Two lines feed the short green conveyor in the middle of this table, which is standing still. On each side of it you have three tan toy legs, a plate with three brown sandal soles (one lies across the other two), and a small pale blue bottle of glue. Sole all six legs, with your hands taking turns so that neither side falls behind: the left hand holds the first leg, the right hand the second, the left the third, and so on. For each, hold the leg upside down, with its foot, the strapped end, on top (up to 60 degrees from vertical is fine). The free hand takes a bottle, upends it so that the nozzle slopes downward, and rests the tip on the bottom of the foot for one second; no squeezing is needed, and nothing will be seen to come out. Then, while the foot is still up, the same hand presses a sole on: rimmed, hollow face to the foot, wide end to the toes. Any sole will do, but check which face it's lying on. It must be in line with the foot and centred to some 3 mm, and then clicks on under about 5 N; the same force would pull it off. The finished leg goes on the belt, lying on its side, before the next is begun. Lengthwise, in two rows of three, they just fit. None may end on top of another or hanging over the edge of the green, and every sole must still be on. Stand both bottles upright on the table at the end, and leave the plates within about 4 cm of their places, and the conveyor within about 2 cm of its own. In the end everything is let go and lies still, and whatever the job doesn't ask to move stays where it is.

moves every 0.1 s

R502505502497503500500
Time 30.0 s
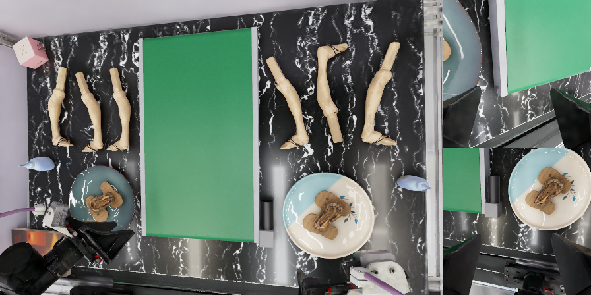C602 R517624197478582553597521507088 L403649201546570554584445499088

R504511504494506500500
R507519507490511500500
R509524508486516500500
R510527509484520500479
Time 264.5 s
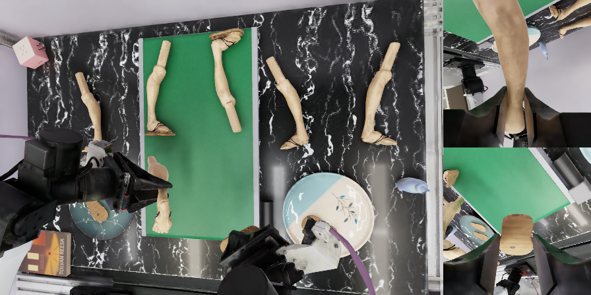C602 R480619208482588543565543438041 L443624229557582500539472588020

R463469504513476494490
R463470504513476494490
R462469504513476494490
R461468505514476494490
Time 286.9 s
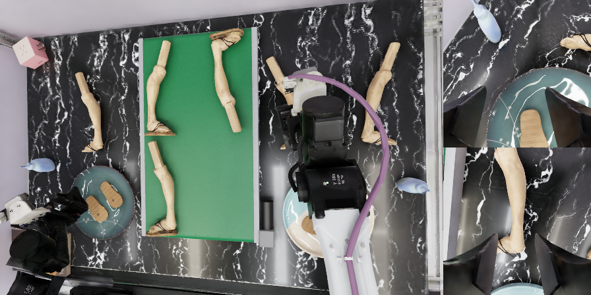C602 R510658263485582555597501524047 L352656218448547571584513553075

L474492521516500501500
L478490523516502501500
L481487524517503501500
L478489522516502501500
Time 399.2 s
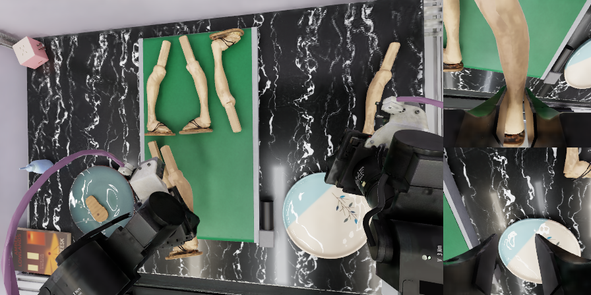C602 R527640243490589545596520482047 L452635212509598518594486530020

R525516530499494496500 L489536491504507522490
R519516521498495497500 L491533492502506519490
R523519518497496497500 L490535492502506520490
R523519519496496495500 L490533495504506520490
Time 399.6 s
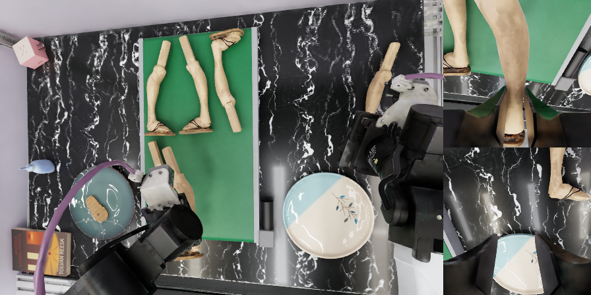C602 R534644250492590544597516484047 L452638210501597522597493525020

R529520525496496494500 L489536494505507523490
R520518519496496496500 L490535494503506520490
R521521513494497496500 L490534495503506520490
R520519510494497496500 L489533498504506519490
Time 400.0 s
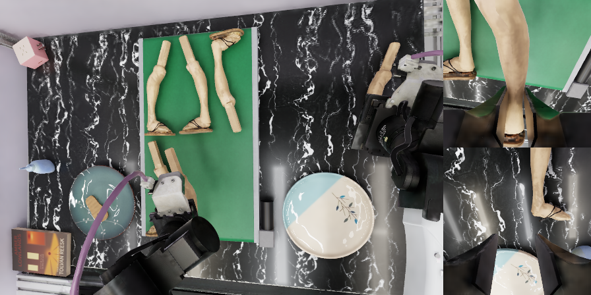C602 R542649257497591541599509486047 L452641209492595529598503518020

R519517513495497496500 L488532499504505519490
R518518512495497496500 L489532497504505519490
R514517506495498497500 L490530497503505517490
R510516504496498498500 L489530500502504516490
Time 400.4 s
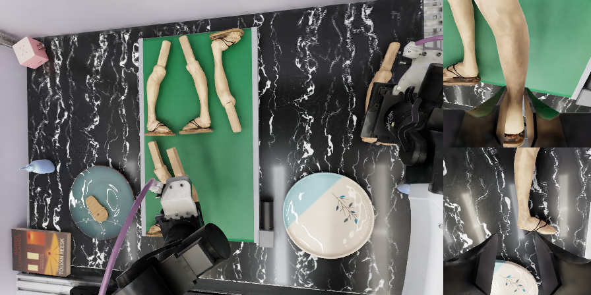C602 R547653262501592540599504487047 L452643208487593533599509514020

R506514502496498499500 L489530502501503515490
R505513502497498500500 L489530504501502514490
R505513503 L489530503501502514490
R505514502 L489529503500502513490
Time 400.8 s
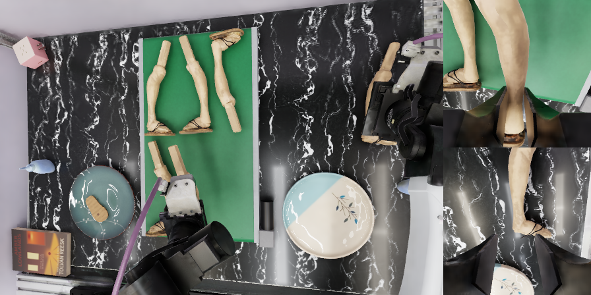C602 R549656263503593538599501488047 L452646210484592536598512513020

R505514503498499501500 L489529502500502513490
R504513504 L489529502500502513490
R502510505 L489528501500501513490
R500507505 L489526499499501512490
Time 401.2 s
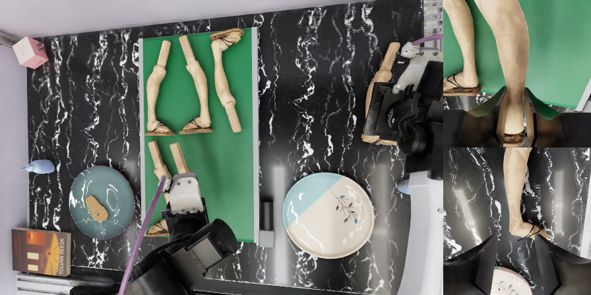C602 R550658262504593536599500488047 L452647211483591537598513512020

R500505505 L489525498499501512490
R500504504 L489523498499501511490
R500505504 L488523498499501512490
R500505504 L488523497499501512490
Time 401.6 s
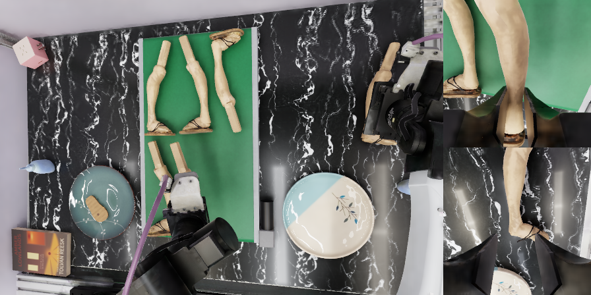C602 R551658263504593536599500489047 L451649211481591537598516512020

R500504503 L490521497499501510490
R499503502 L492514496499501507490
R499501501 L496504498500500503490
R498500501 L499497501
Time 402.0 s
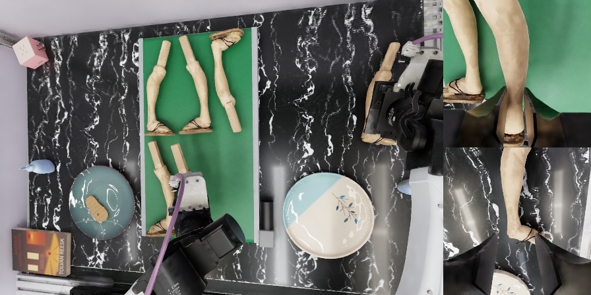C602 R551659263504593536599500489047 L449654210474590536597524510020

R498499502 L500496502
R498499501 L502496501
R498499501 L502496501
L502496501
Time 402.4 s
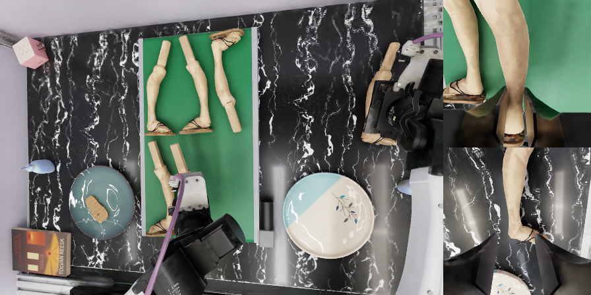C602 R551659263503593536599501489047 L449654210474589536597524510020

L502496501
L502496501
L502497501
L502497501
L502496501
L505505503
L508512505501501499490
L507514505
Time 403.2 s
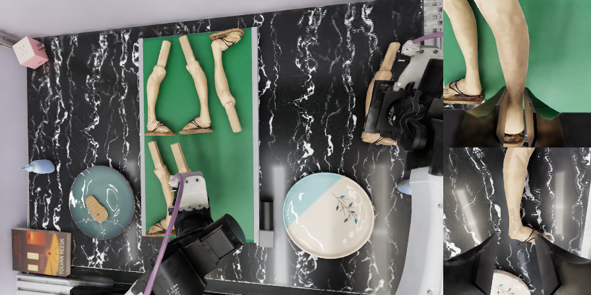C602 R551659264503593536599501489047 L449654211475589537597523510020

L505520505
L503524504500501501490
L501526504
L498527503499502503490
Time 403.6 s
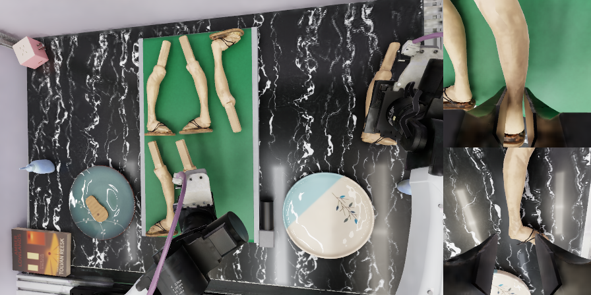C602 R551659264503593536599501489047 L452656213478589540598519511020

L496525501499502504490
L495525501498502504490
L494525501498501505490
L493525501498501505490
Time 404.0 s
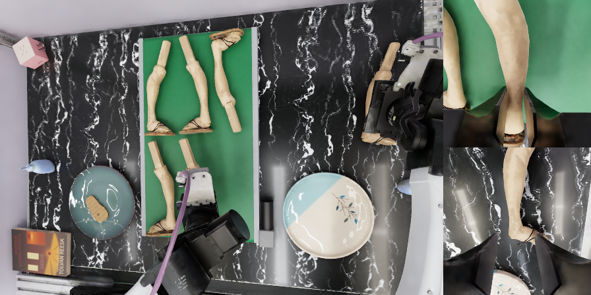C602 R551659264503593536599501489047 L453658213479589540598518510020

L492525501498501505490
L491523501498501505490
L491519500498501505490
L492517500498501505490
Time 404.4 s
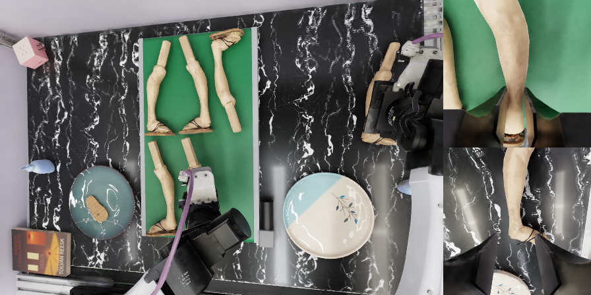C602 R551659263503593536599501489047 L453660214480589541598518510020

L491517499497501505490
L490517499497500506490
L490516499497500506490
L491515498498501505490
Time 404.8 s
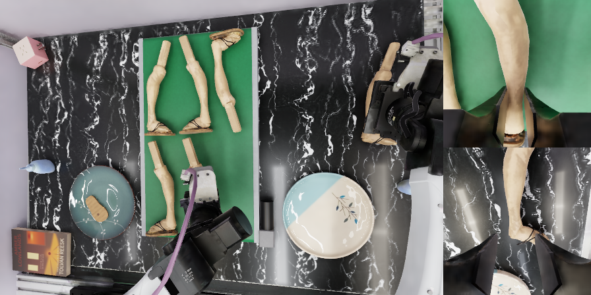C602 R551659263503593536599501489047 L453663213478589540597520509020

L493510498498501504490
L496503499
hold
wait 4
L499500501500499500519
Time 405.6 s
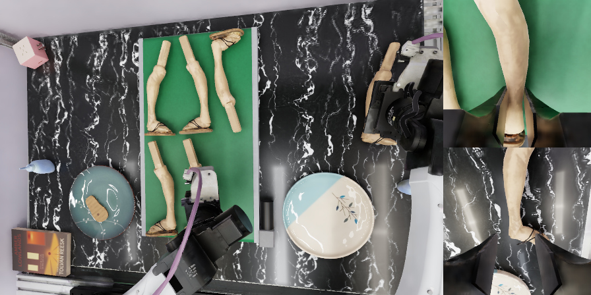C602 R551659263503593536599501489047 L452665213476589539597522508020

L499500501501499500519
L500499501501499500518
L505502501
L506502501500499497500
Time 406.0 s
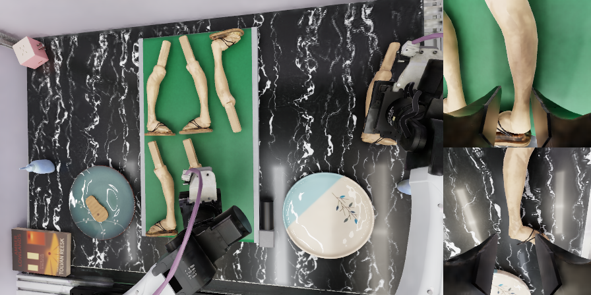C602 R551659263503593536599501489047 L450664213473588539596526508037

L506502501500499497500
L506502501500499497500
L506490499500499497500
L506478496500499497500
L502458492502499497500
L497439487503498498500
L478442486505497501500
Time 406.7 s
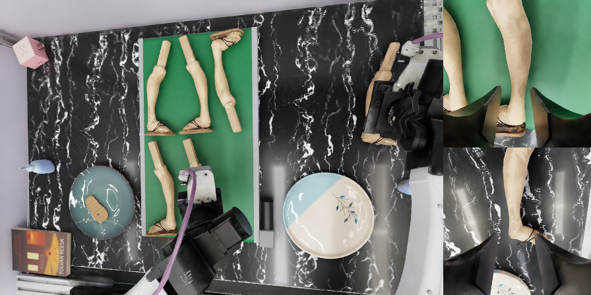C602 R551659263503593536599501489047 L452658214475588541597522511038

L463445488508496501500
L451452490510496502500
L460464493508497502500
L462475500510497502538
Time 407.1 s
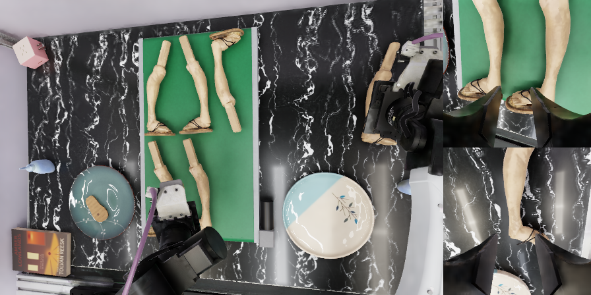C602 R551659263503593536599501489047 L441648210473585545596523515043

L460484506511496502538
L450489505512496503528
L462483506511497501500
L464481509513498499500
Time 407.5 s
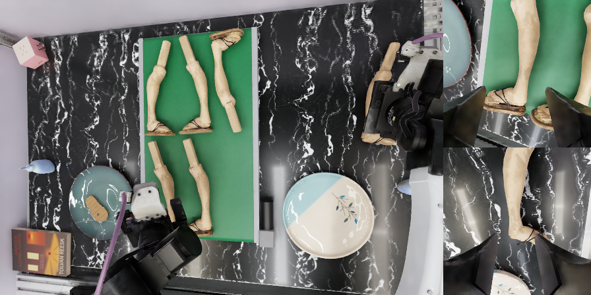C602 R551659263503593536599501489047 L429648211468581549595524522076

L464483509513498500500
L453490507513498502500
L463488507511498502500
L464488509512499502500
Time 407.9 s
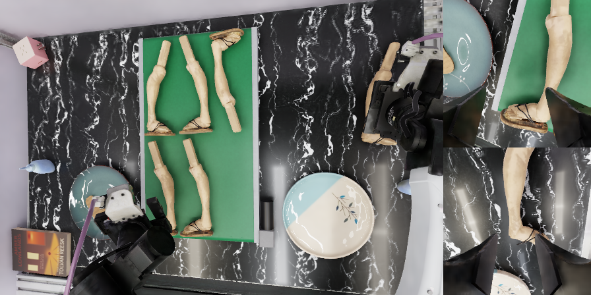C602 R551659263503593536599501489047 L417648213466576555594522528076

L464488510513499502500
L455493507513498503500
L463490507511499502500
L465488510512499502500
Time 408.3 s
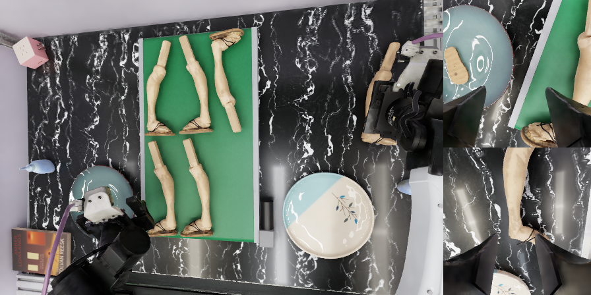C602 R551659263503593536599501489047 L405649214463571560592520533076

L465490510513499502500
L456494509513498503500
L464492507511498503500
L466489510512499503500
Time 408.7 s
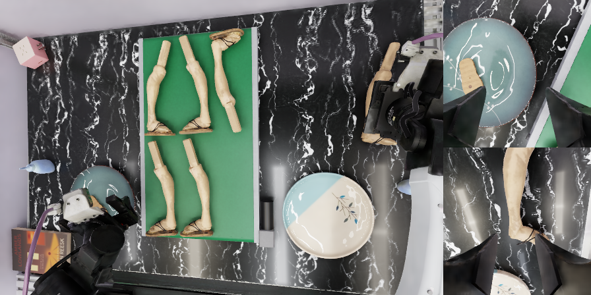C602 R551659263503593536599501489047 L393651215460565564591518538076

L466490511513499503500
L457495509513498504500
L465492508511498503500
L468490510512499503500
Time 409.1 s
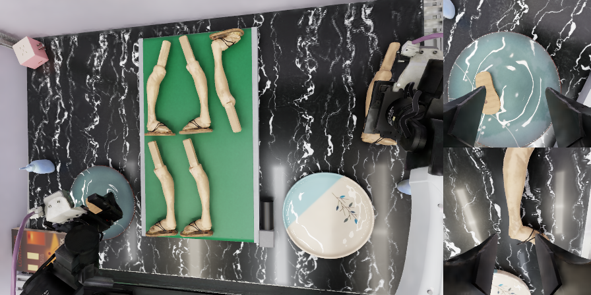C602 R551659263503593536599501489047 L381652217456559568589516543076

L468490512513500503500
L459494510513499503500
L468492509511499502500
L473490512512501501500
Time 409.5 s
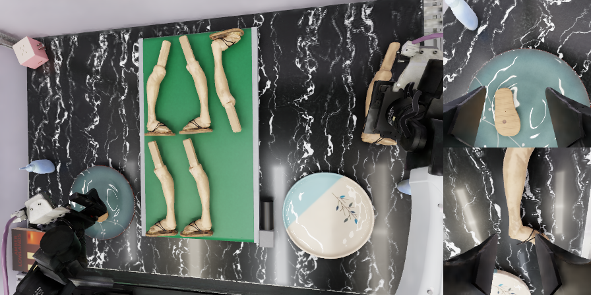C602 R551659263503593536599501489047 L369654217450553569585516550076

L474491514513502501500
L465496512513501501500
L472494511511501501500
L476490514512503501500
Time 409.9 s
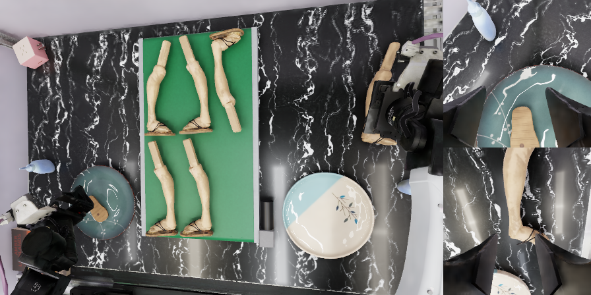C602 R551659263503593536599501489047 L357655218446546571582512555076

L476489517514504501500
L467494515514503502500
L474495512511503502500
L479494515511505502500
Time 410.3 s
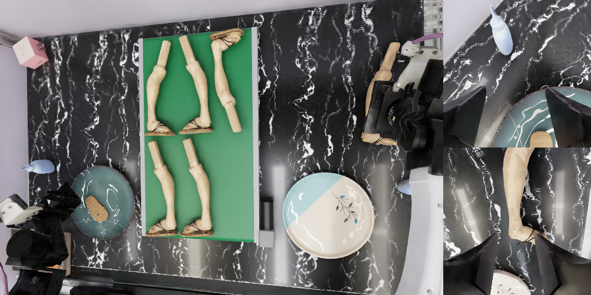C602 R551659263503593536599501489047 L345657219442540572580509560076

L482490517512505502500
L480492515512505502500
L480494512510504502500
L487491512510505502500
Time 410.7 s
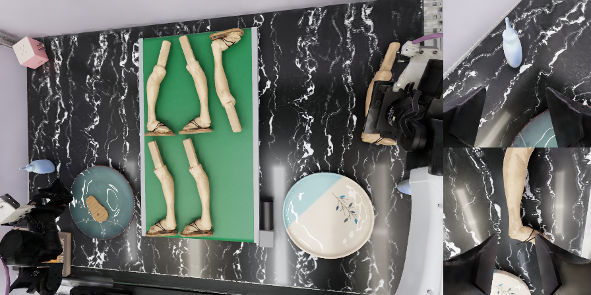C602 R551659263503593536599501489047 L338658221441535573579505561076

L496488512509506502500
L499490511508506502500
L500493509506505502500
L498497507505504502500
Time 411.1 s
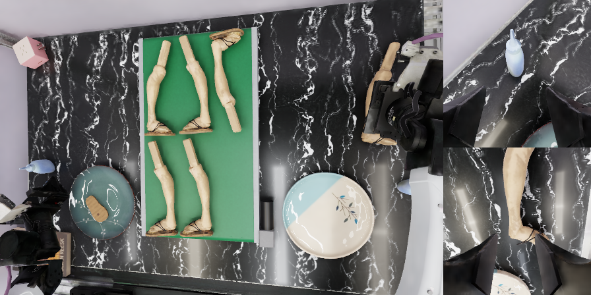C602 R551659263503593536599501489047 L335658223441531575579503561076

L498499506505504502500
L498498506505504502500
L498497506505504502500
L499494507505504502500
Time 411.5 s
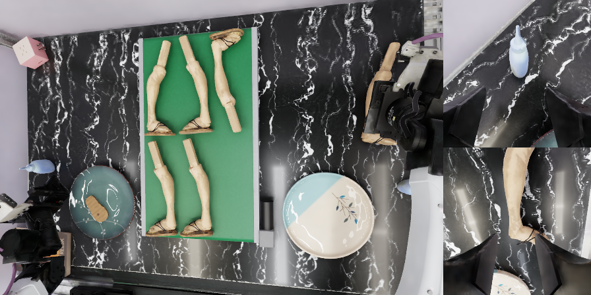C602 R551659263503593536599501489047 L333661223441530575579502562076

L501492506505504502500
L503492506504505502500
L504492505503505502500
L504493504502504501500
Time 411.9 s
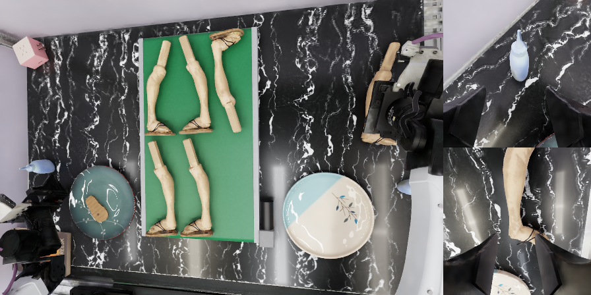C602 R551659263503593536599501489047 L332660224441528576579501562076

L504494504502504501500
L504494504502504501500
L504494503502504501500
L503495502501503501500
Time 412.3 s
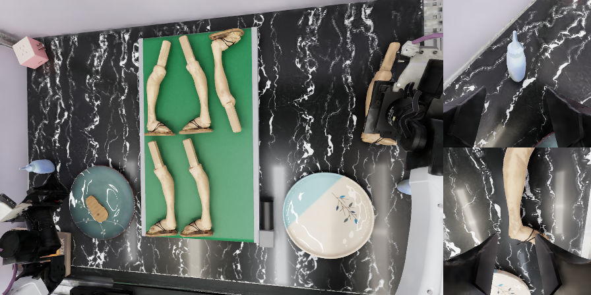C602 R551659263503593536599501489047 L333660224442527577580501560076

L502495501
L500495501
L500496501
hold
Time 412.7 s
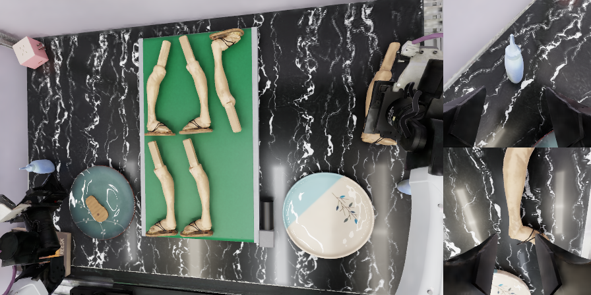C602 R551659263503593536599501489047 L334659225444526578581501558076

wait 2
R500511505 L495507503
R501521509 L491514507
R501532510500501499500 L485519515
R501542508 L483518522501499500500
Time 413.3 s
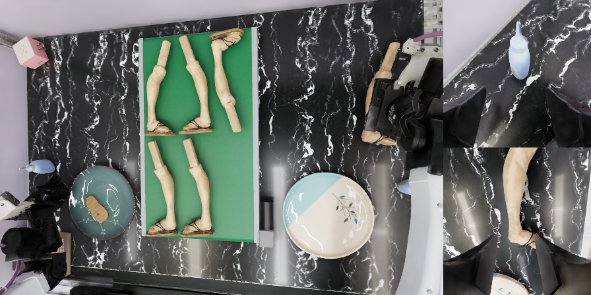C602 R551660265503592538599501489047 L331665224443530576580503559076

R500548505497501500500 L483507528504500501500
R500545503497501500500 L485496531506501502500
R501539505 L487493527506501502500
R500533503 L489494523505501501500
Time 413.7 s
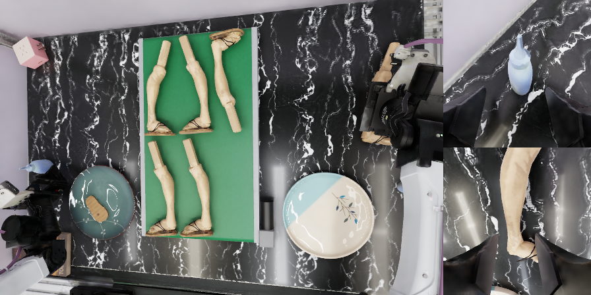C602 R551668265503592538599501489047 L327667230442529577580502560076

R500530503 L491497519504501501500
R500528502 L493498515
R500526500497501500500 L494499514
R500524500496501500500 L494498515
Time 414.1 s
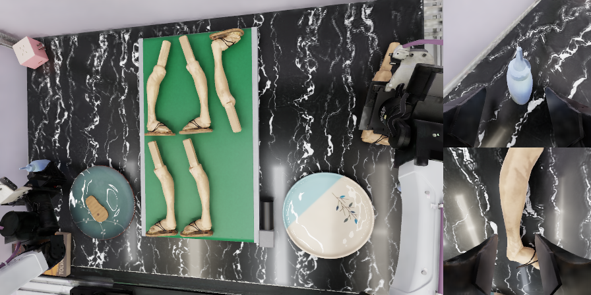C602 R551669266503592539599501489047 L325668233443528577580501559076

R499524499496501501500 L492498516
R499524499496501501500 L492499515
R499523499496501501500 L494499512
R499519499496501500500 L497499510
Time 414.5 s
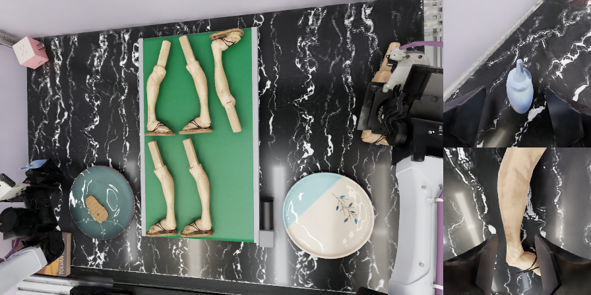C602 R551672266503593538599501489047 L324668235442527577580501560076

R500511499 L498498509
L498498509
R500495503 L498497509
R499495503 L498497509
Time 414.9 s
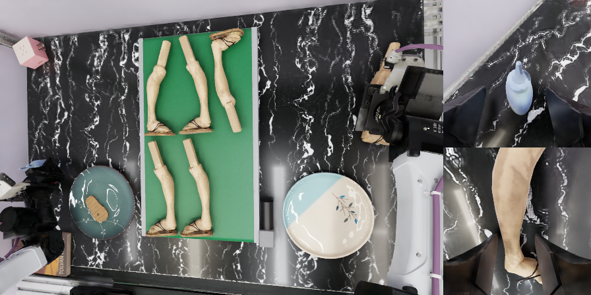C602 R551676265503594535599501488047 L323668236443527577580501559076

R499495503 L498498507
R499496502 L499498504
R499497501
R499498500
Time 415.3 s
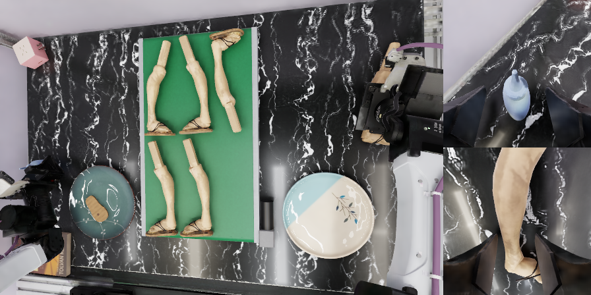C602 R551675266504593535599501488047 L323667237443526578581501559076

R499498500
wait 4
R500499500500500500460 L500500500500500500460
R500499500500500500460 L500500500500500500460
R500499500500500500466 L500500500499500500460
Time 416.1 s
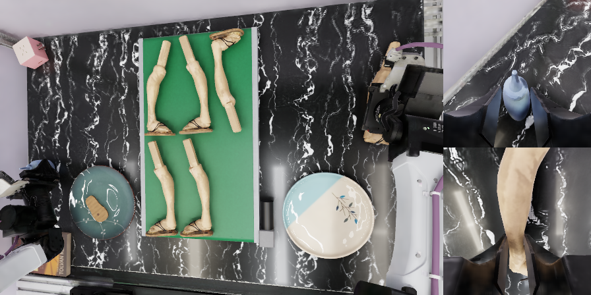C602 R551675266504593535599501488020 L323667237443526578581501559036

R500499500500500501481 L500500500500500500462
R500499500500500500481 L500500500500500500466
R500499500500500500481 L500501499499500500471
L500501499499500500471
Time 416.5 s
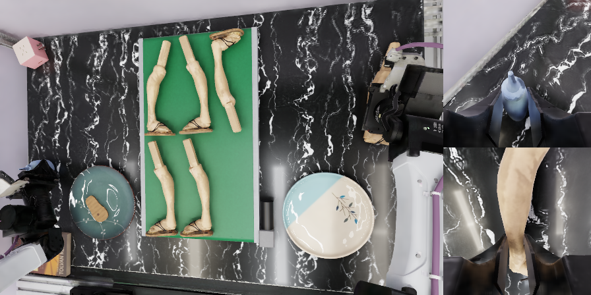C602 R551675266504594535599501488020 L323667237443526578581501559029

L500501499499500500471
R500487500 L500488499
R500474501 L500476499
R493456497499503503490 L507457496498502506490
R487443493498506505490 L512441494497505512490
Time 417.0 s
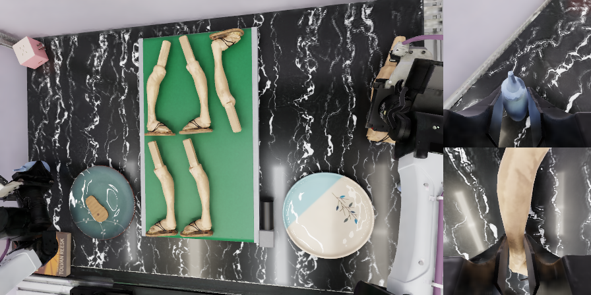C602 R551670267504593536599501488020 L323663237443526578581502559029

R468445480493512510490 L523443489494507518490
R451452468490515514490 L534455483490509521490
R444466461487516515490 L537475479487508521490
R445472460488515515490 L532492474485506519490
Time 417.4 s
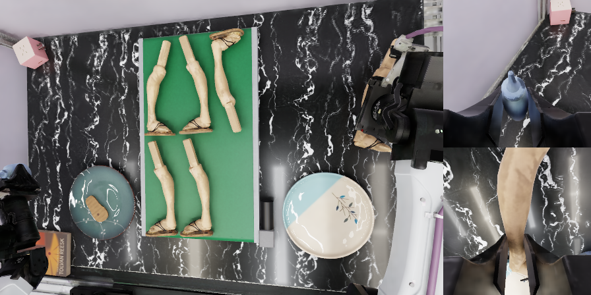C602 R540656262499596529597508475020 L332640236448514584585519550029

R451470465491515514490 L525498473485503518490
R466474474494512511490 L516502478488501514490
R467477474494511512490 L517499480490501514490
R464481473493511513490 L518498480490501514490
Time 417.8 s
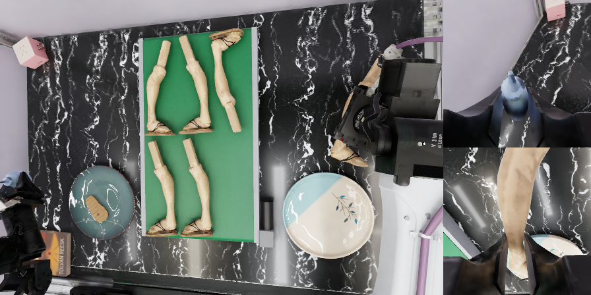C602 R529649256494597525592515464020 L339637232449513585583535544029

R457481470492511514490 L523496477490502516490
R463482474494509512490 L518496480492501513490
R461480475494509512490 L517496480492501513490
R460480476494509513490 L516499479490500514490
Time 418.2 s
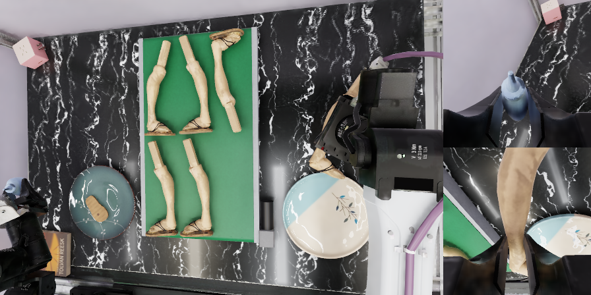C602 R519645251486597521587522456020 L345631228452509587579547539029

R457480474492510514490 L522499478489501516490
R463484476493508512490 L517501480490500513490
R461483476493508513490 L515501480490500514490
R460483475492508514490 L514502479490499515490
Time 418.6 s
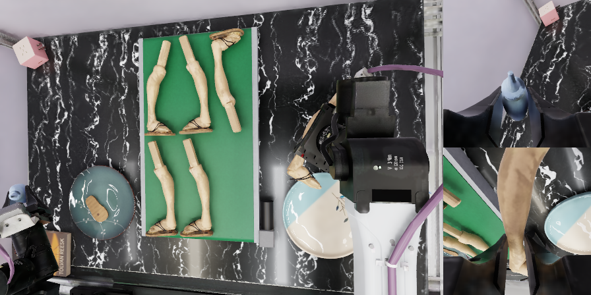C602 R508642247479596517581527449020 L352626225454507589574559534029

R455480474491509515490 L519499478489500517490
R462483478492507513490 L515502481491500514490
R460482478492507514490 L513502481490499515490
R459482478491507515490 L514502481490499516490
